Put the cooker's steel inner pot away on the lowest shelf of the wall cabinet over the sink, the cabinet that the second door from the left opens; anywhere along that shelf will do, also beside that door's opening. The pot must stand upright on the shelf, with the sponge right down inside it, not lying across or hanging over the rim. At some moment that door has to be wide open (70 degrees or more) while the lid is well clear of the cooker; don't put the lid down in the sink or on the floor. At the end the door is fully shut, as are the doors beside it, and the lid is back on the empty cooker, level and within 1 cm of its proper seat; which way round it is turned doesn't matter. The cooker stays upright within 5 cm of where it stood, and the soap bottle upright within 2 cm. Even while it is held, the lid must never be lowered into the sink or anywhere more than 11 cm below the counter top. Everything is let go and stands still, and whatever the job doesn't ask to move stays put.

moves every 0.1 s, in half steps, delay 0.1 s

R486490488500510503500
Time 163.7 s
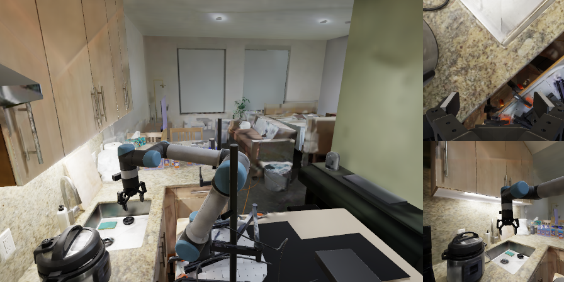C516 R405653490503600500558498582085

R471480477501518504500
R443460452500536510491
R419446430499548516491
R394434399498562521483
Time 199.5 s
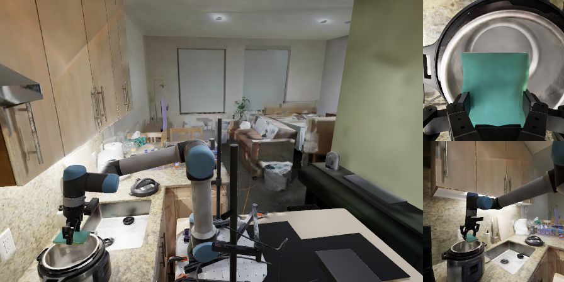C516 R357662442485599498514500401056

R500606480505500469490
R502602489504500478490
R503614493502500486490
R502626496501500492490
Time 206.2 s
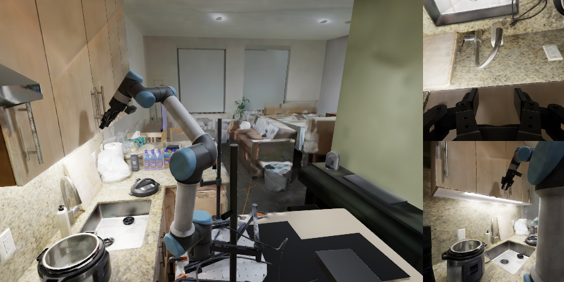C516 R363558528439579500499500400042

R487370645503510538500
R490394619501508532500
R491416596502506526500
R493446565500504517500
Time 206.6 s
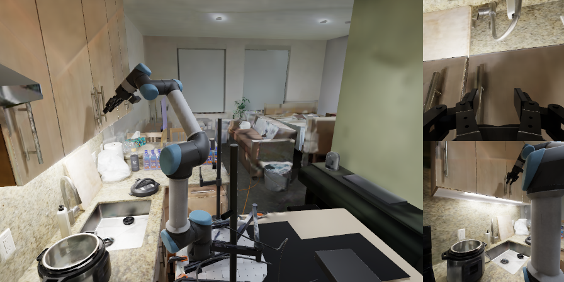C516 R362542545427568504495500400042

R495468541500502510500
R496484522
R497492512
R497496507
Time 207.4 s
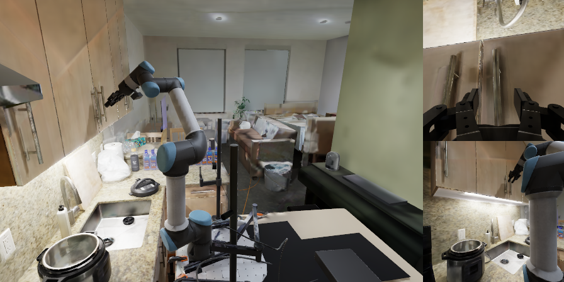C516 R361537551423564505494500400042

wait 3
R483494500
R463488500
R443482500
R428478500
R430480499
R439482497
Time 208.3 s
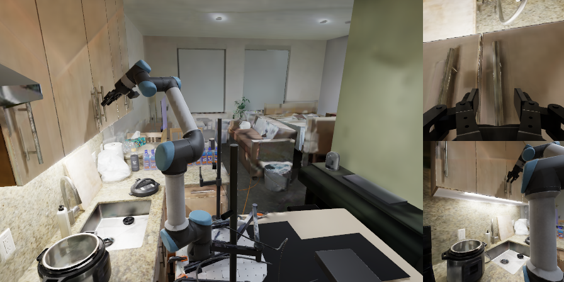C516 R355535552424564505494500400042

R454488499
R469490498
R482494499
R489496498
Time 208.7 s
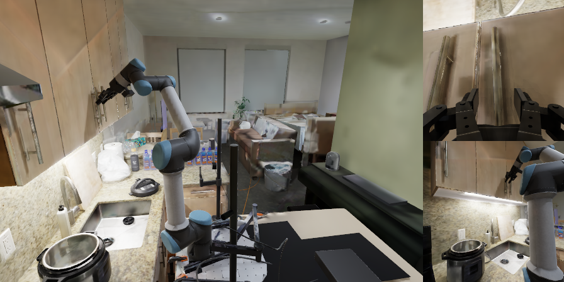C516 R349533552424564505494500400042

R493498497500500500460
R496498498500500500460
R496498498500500500460
hold
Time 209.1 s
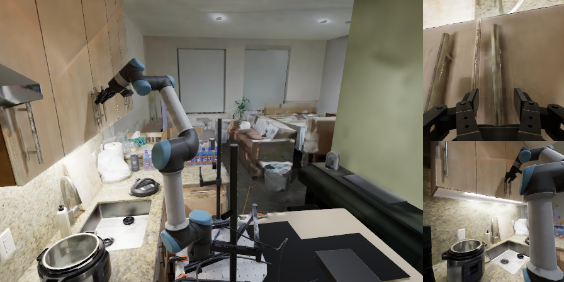C516 R348533552423564505494500400034

R499500498500500500473
R500500500500500500487
R500500500500500500488
R500500500500500500488
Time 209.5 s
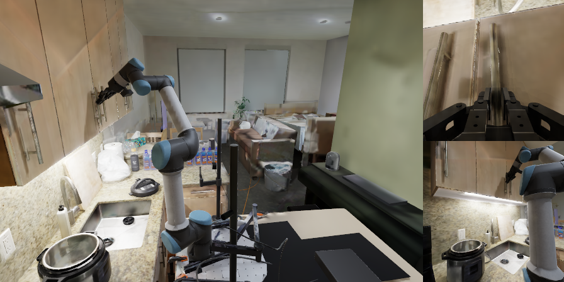C516 R348533551423564505494500400012

R500500500500500500488
hold
R506500501500504500490
R510500500500508500490
R523500501500516500490
R533500501500522500490
R547500500500532500490
R560500501500540500490
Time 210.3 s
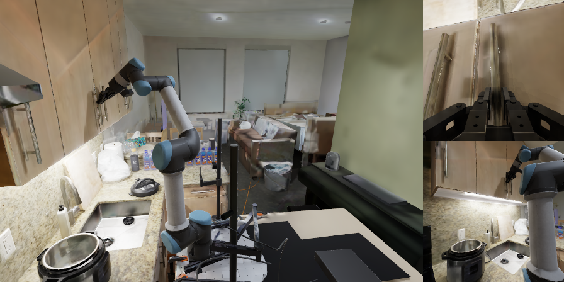C516 R350533551424564508489500401012

R578500498502548499490
R591500496502556499490
R610502492500562500490
R624502487500568500490
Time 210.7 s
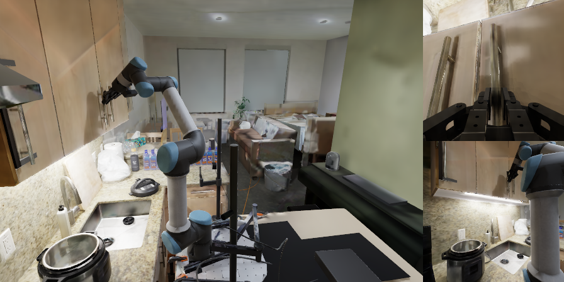C516 R358533551427564522471500404012

R634502480500568500490
R639502473500568500490
R640502468500562500490
R638502462500558500490
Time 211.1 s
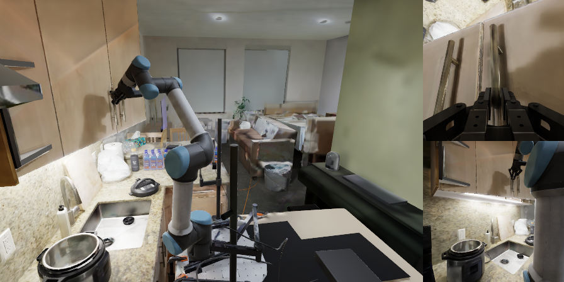C516 R373533549436565541446500416012

R631502456500554500490
R628502452500550500490
R623502448500548500490
R619502446502544499490
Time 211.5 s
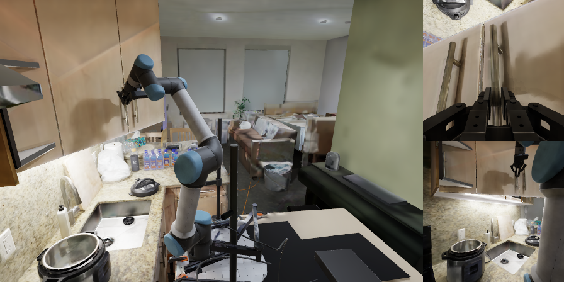C516 R389533543447565555428500431012

R612502443502542499490
R605502441502540499490
R600502440502538499490
R596502438500536500490
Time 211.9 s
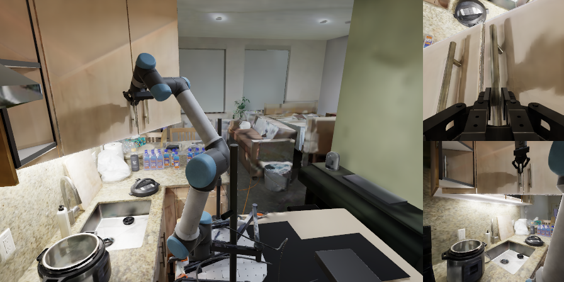C516 R402533536457564563417500444012

R590502437500532500490
R585502436502530499490
R579502435502526499490
R575502436502524499490
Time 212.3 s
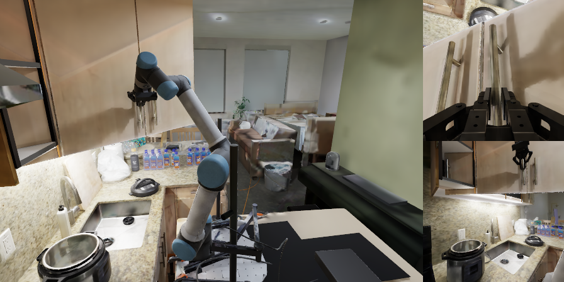C516 R412533528466564568410499456012

R570502437502520499490
R566502437500516497490
R561502438500512497490
R558502440500508497490
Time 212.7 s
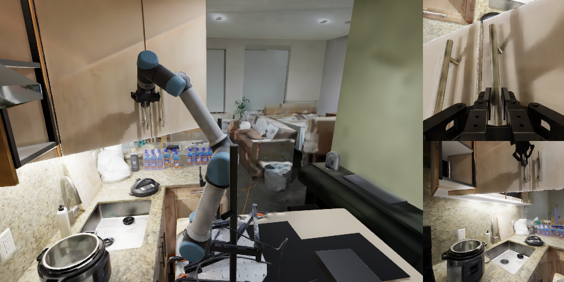C516 R420533520472564571407499464012

R554502441
R550502444
R546502444502498499490
R543502447502494499490
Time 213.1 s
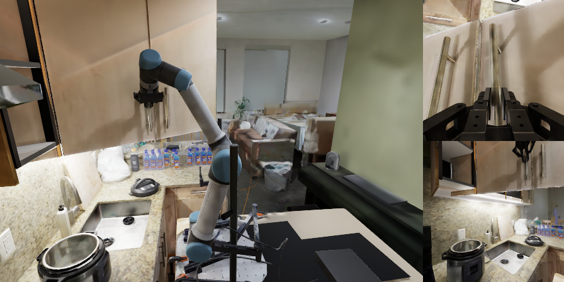C516 R426533513474564572406499466012

R540502449502492499490
R536502451502490499490
R533502454500488497490
R531502455500488497490
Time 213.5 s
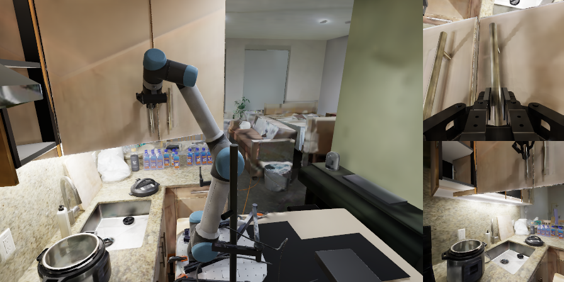C516 R430533507471564571407499463012

R529502459500488497490
R526502461499486498490
R524502465500486500490
R521502468500486500490
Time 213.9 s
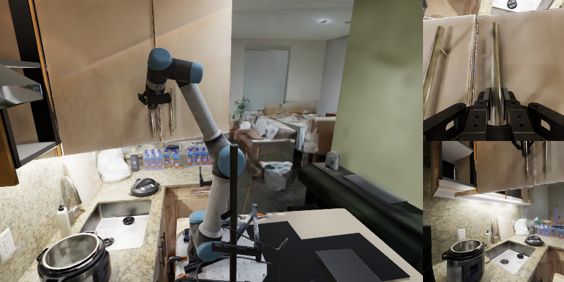C516 R433533501468564570409500459012

R519502471500486500490
R518502474499488498490
R516502478499488498490
R513502481499490498490
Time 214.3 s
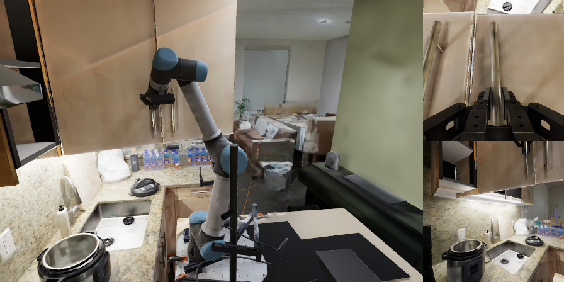C516 R435533498464564568411500453012

R511502485499492498490
R509502489500494500490
R508502494
R506502495
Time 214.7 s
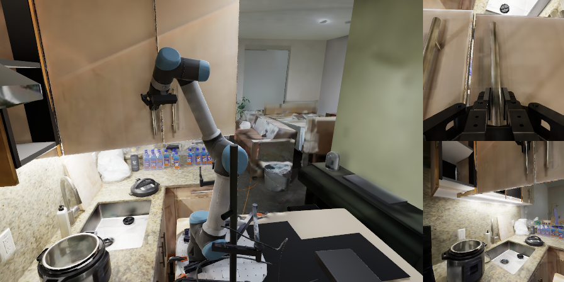C516 R436533496462564566413500450012

R506502498
R504502499
R506502501
R506502501
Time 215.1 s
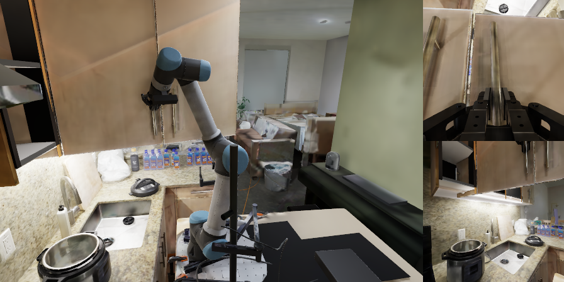C516 R436533495461564566414499450012

R504502502
R504502502
R504502502
R504502502
R504502502
R504502502
R504502502
R506502501500500497520
R506502501500500497520
R506502501500500497520
R506502501499500498520
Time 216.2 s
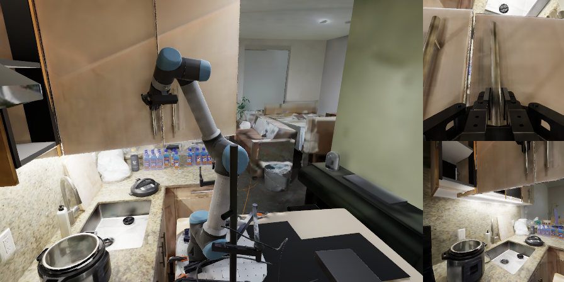C516 R436533495461564566414500450017

R508520487500500500511
R512536472
R510560453497500500500
R507578438
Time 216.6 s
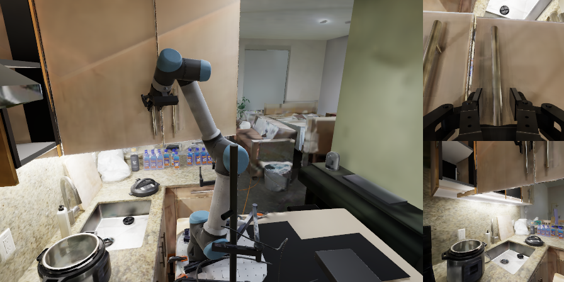C516 R437535494462564566414500450032

R490596425493502497500
R476610416492504496500
R450624408486506495500
R428636401484510495500
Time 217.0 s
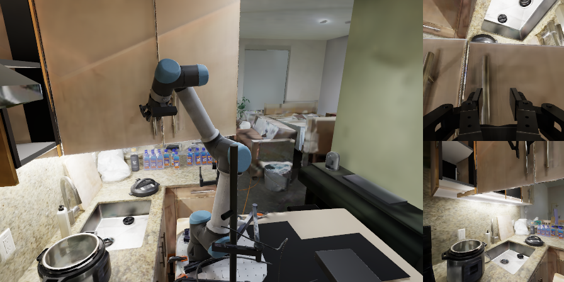C516 R436545485463566565413500450032

R412650399480514497500
R402660396479518498500
R400670397480522502493
R402678398481524504493
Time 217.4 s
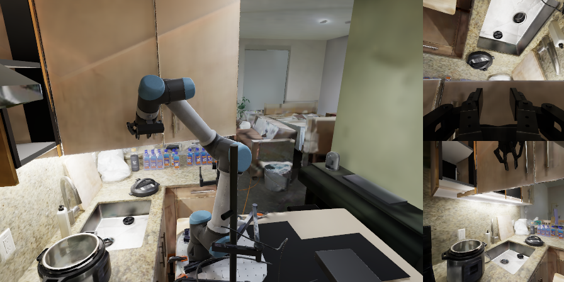C516 R426562473467572561411498455032

R401682401479528505490
R403686405480530507490
R401688408477530506500
R399690412477530506500
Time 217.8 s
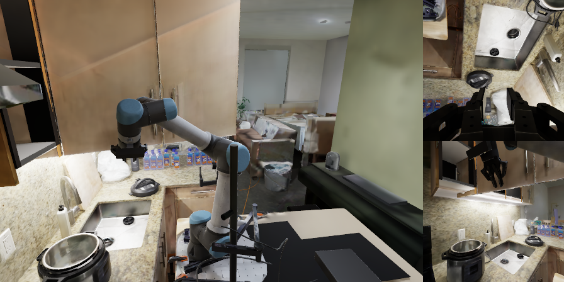C516 R415583461472576558407492465024

R393688417474528504500
R390688420474528504500
R386688422472526503500
R385688423470526502500
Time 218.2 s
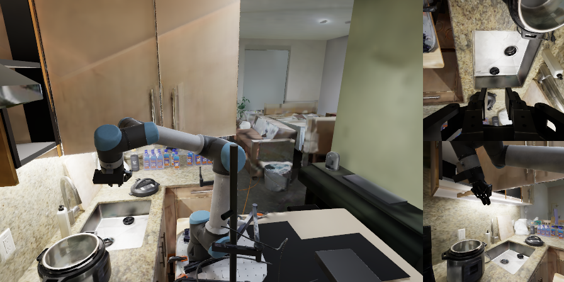C516 R402606450477582553403487478022

R386688425470526502500
R389688425471526504500
R394684426472526503500
R399680430475524503500
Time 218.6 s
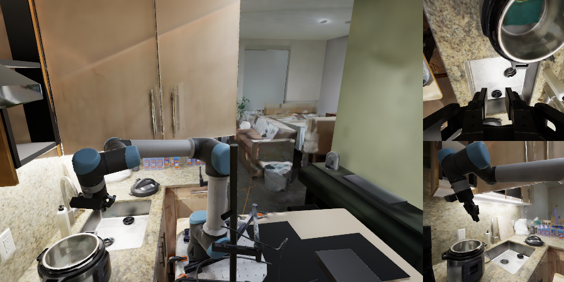C516 R389628441481587545402484490022

R406670435477522502500
R412660440477522502500
R428632451481518501500
R440608462484514502500
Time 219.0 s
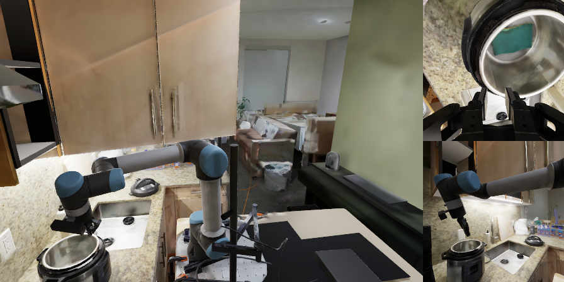C516 R377648432484591537402482501022

R461574477490510500500
R475548489493506500500
R486528495
R493516500
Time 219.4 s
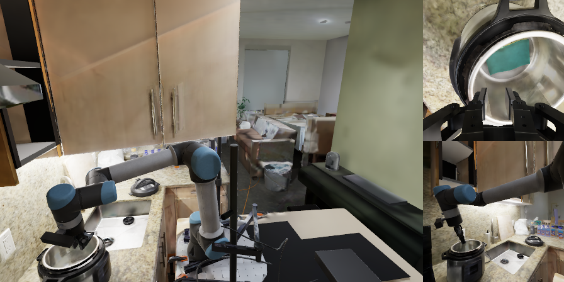C516 R372658429485593533402482506022

R496510501
R497506502
R497504502
R498502501
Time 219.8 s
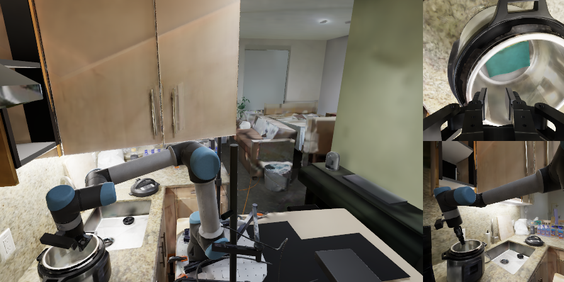C516 R371659428485594532402482507022

R498502501
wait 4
R513502511488500494500
R522506521475500489500
R537514535456500480500
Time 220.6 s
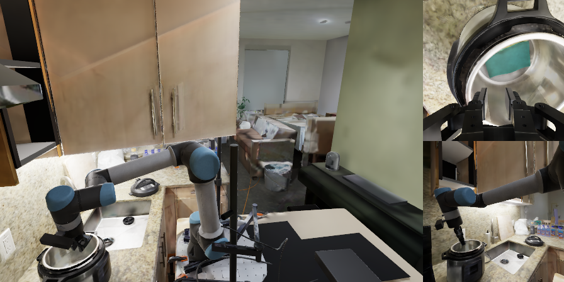C516 R371660429486594531402483507022

R549520546441500474500
R547530545445500476500
R541536539451500481500
R529538526466500487500
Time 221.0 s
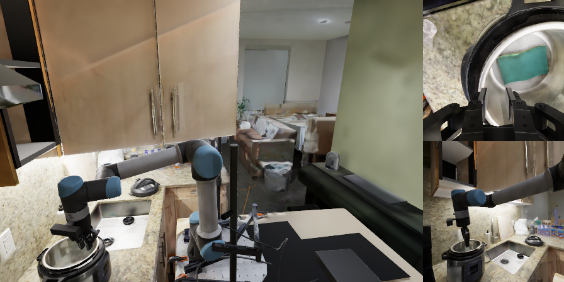C516 R376663434496599512401495510022

R519540516478500494500
R510538507489500498500
R505538504
R503526500
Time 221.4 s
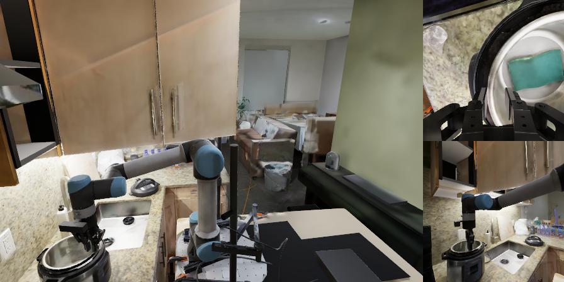C516 R379668436500600501401500510022

R503516500
R502508499
hold
hold
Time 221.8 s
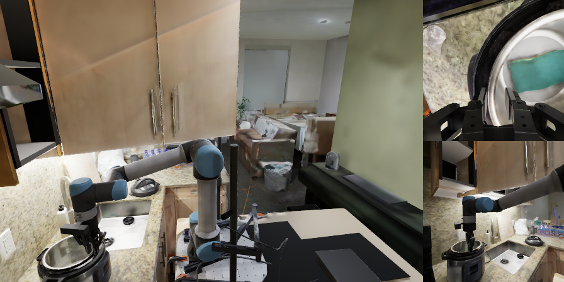C516 R379671437500600501401500510022

hold
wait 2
R502500499499498498500
R500500500499498498478
R500500500499498498478
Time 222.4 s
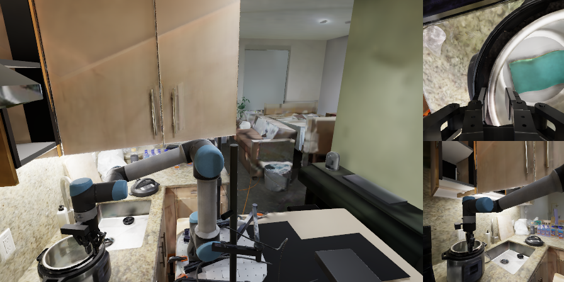C516 R379671436500600500401500510022

R500500500499498498478
hold
R498500501500500500489
R498500501500500500489
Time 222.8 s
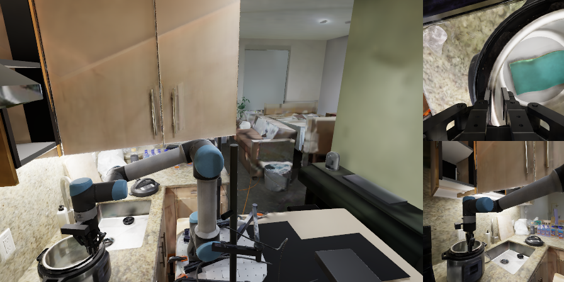C516 R379671436500600500400500509011

R498500501500500500489
hold
R500494500500500507490
R503486500501500512490
R504478499502500530490
R509472499504500546490
R512468499507500571490
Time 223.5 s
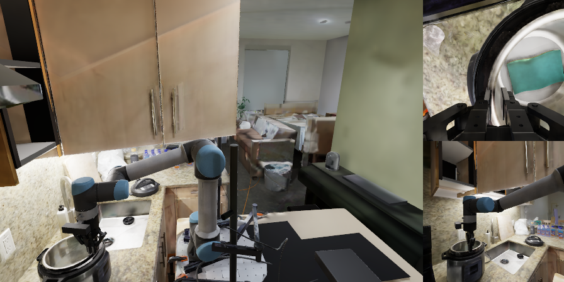C516 R379670437496600500401496509011

R513466498509500590490
R513466498511502603490
R513466498510502609490
R513466498510502609490
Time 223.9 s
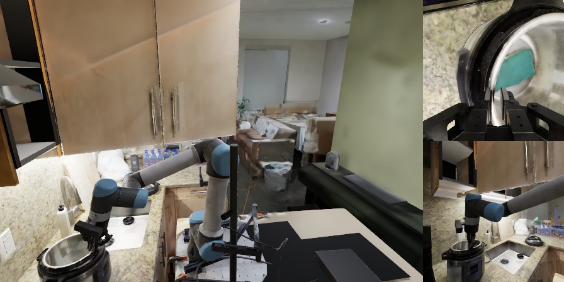C516 R380667437463593504407463508010

R514468499508500606490
R514470499507500599491
R514472502507500594491
R514476502506500587491
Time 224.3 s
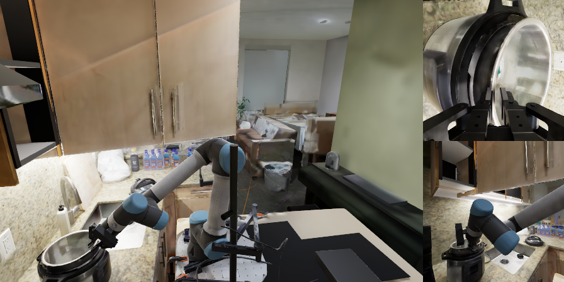C516 R380664436427568508432427505008

R514478502507500581492
R514480502506500577493
R512482503505500575494
R512478503505500575494
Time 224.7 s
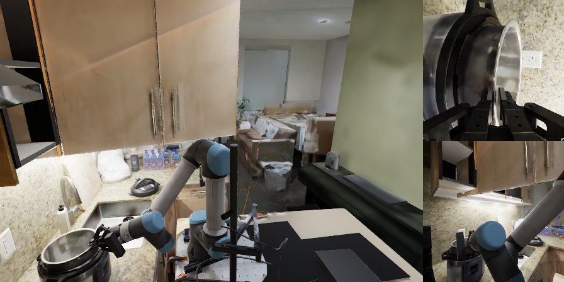C516 R380661436408539509461408503006

R511476505505500575495
R511470505505500565496
R510464503505502558496
R508446501502502540497
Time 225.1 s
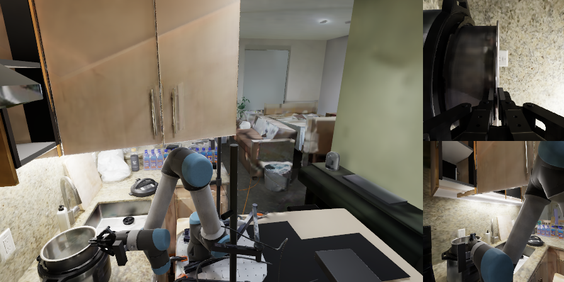C516 R380658436401510509490400500003

R508432501502502526497
R506412501501500514497
R504396499500500507497
R504380499
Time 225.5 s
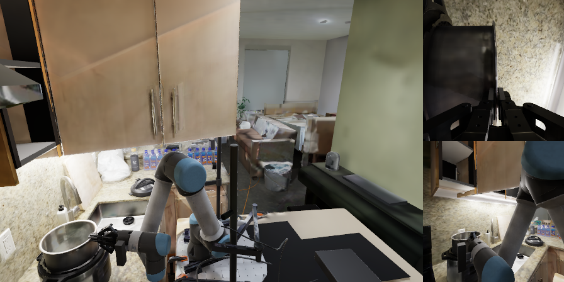C516 R381651436401497510503400498004

R504370499
R506380501
R506392501
R506420501
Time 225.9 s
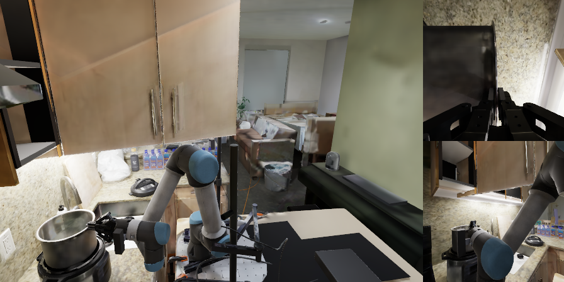C516 R381638436401496510504400498004

R506446501
R506466501
R504480499
R504488499
